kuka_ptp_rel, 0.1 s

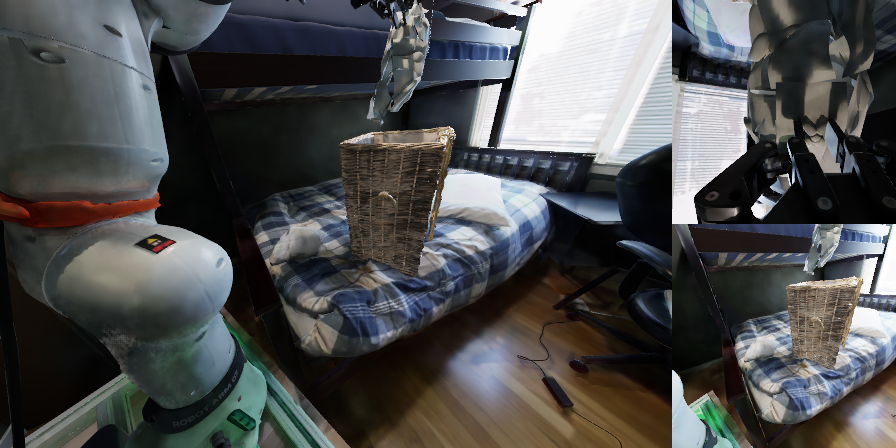R joints 19 15 -20 -63 7 134 -3, 790 50 790, 82 5 -56, -6 100 0, 26. Camera 24 -305 550, 65 60 -46, 64 -76 -9

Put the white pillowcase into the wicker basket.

PTP_REL {A1 0.01, A2 -0.03, A3 0.01, A4 -0.09, A5 -0.04, A6 0.06, A7 0.02}
GRIP(0.1)
